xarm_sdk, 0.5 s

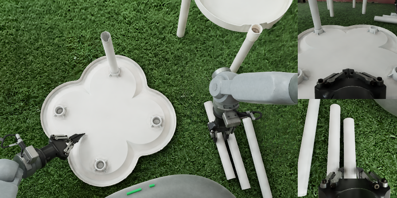R 294 -296 16, -34 1 -94, 4 100 0, 28. L 441 158 22, 34 -78 -53, -92 -40 -1, 0. Camera 119 8 1248, 30 -8 -95, -26 -96 0
right.set_servo_cartesian([294.5, -296.3, 15.6, -179.8, -19.6, 177.9])
right.set_gripper_position(251)
left.set_servo_cartesian([440.6, 157.8, 22.3, -179.3, -58.1, -66.9])
left.set_gripper_position(0)

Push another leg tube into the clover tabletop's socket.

right.set_servo_cartesian([296.7, -287.6, 68.3, -180.8, -18.6, 178.9])
right.set_gripper_position(0)
left.set_servo_cartesian([440.7, 157.6, 22.3, -179.3, -58.0, -66.9])
